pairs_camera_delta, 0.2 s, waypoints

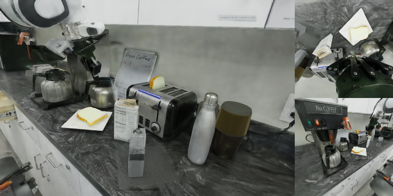R -208 -80 617, 12 77 62, -70 -37 60, 0. Camera 407, 8 -93 -36

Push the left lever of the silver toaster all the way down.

position x=+51 y=+8 z=+25 rotation rx=-0.4 ry=-0.5 rz=-2.9 grip=+1
